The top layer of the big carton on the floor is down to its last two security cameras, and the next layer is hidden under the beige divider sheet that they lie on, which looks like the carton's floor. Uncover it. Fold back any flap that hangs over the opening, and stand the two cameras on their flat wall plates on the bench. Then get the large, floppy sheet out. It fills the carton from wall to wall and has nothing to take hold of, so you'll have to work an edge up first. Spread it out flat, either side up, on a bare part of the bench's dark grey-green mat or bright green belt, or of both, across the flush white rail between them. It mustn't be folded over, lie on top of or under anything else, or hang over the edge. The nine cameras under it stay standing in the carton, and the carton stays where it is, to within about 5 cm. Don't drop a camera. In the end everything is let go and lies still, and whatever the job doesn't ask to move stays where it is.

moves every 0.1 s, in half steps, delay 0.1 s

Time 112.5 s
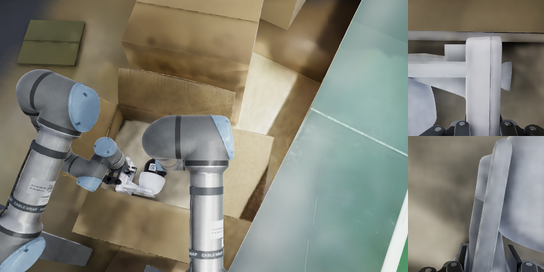C566 R500869384499600499508501600047 L414862366503600499403503522025

R499502496500500500460 L501500501500500500476
R499502496
R499502496
R499502496
R499502496
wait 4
R499488496 L503490506
R497474497 L503480508
R494440494 L506472517
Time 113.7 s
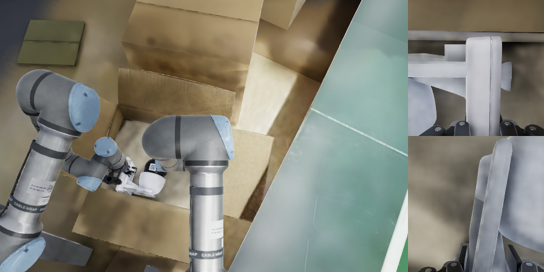C566 R500869384499600500508501600047 L414862366503600498403503522025

R491408497 L507464524
R490376499 L509468540
R486358497501500499460 L512476554
R486346494500498500460 L515484568
R486340494500496500460 L516492575
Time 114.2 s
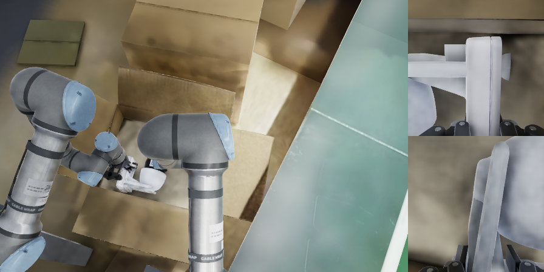C566 R499858382499600499508501600045 L415859369503600498403503522025

R491334492494484503490 L515502565
R497330489487470504490 L512508551
R505320483476446507490 L509516534
R515310476466424512490 L504520521
R524300473459406513490 L502524510
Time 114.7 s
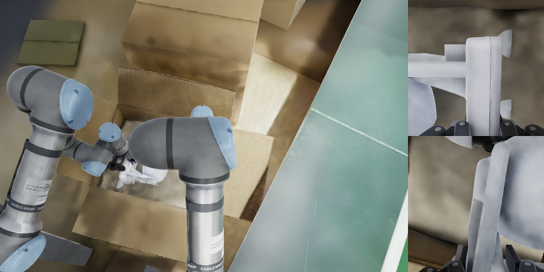C566 R497832380498600493495507600045 L418859379503600499403503522025

R528292471453396516490 L500524506
R529288470452390517490 L500520503
R532286470449386517490 L499514501
R534286469449386517490 L499508501500498500538
R535286467448384519490 L499502501500498500538
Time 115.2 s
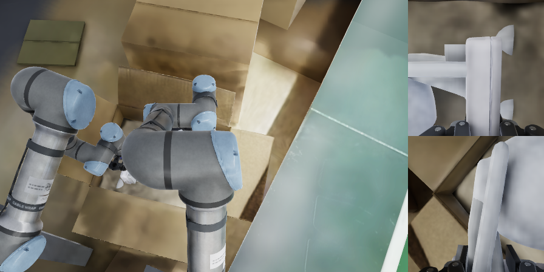C566 R500806376500596471450525583045 L418862380503600499403503522025

R542288463445386519490 L499500501500498500538
R549290456444386520490 L500498500500500500538
R570300440438390520490 L499496499500500500534
R588308427434394522490 L499494499500500500517
R615332408431406522490 L499474499
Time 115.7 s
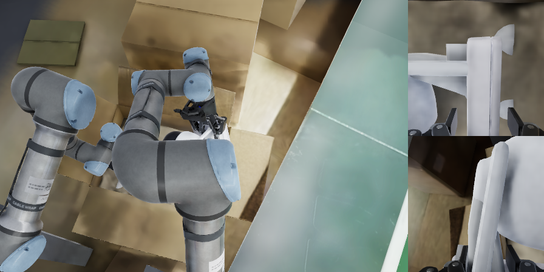C566 R507775370516584449412535531045 L418862380503600499402503522060

R635352394427416520490 L500456500
R653382381427434518490 L500414500
R666406371427446515490 L500378500
R674430365428460513490 L493344501
R680448360431468511490 L487324504
